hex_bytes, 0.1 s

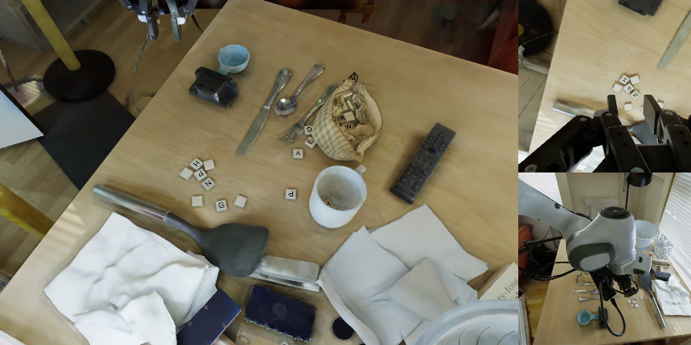R -138 352 428, -4 99 -15, 100 3 -6, 31. Camera 596, 0 88 47, 100 0 0

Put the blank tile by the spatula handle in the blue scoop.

7B880D8558068117F5A65
